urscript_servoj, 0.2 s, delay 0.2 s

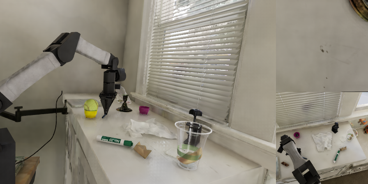R joints 7 141 125 -71 -1 -34, 456 39 18, 7 3 -100, 67 -74 2, 5. Camera -34 -647 248, 71 69 -14, 71 -70 10
servoj([0.1300, 2.4526, 2.1853, -1.2306, -0.0251, -0.6005])
rq_move(239)

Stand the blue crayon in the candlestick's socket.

servoj([0.1211, 2.2116, 2.0310, -1.0203, -0.0541, -0.5167])
rq_move(255)
